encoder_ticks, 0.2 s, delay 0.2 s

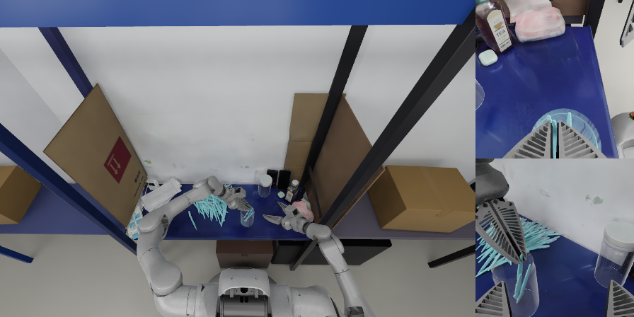R joints -75 -43 16 -134 31 -46 31, 482 -167 216, 63 57 -53, 67 -74 0, 107. L joints -13 41 77 -91 -31 32 -52, 520 -36 159, 0 -62 -79, -100 0 1, 5. Camera -74 7 1358, 63 2 -77, 2 -100 -1
1189,1561,2234,518,2405,1525,2401,107,1898,2520,2920,1014,1690,2414,1452,5

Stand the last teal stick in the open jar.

1189,1561,2234,518,2405,1525,2401,108,1904,2519,2924,1022,1694,2404,1454,15
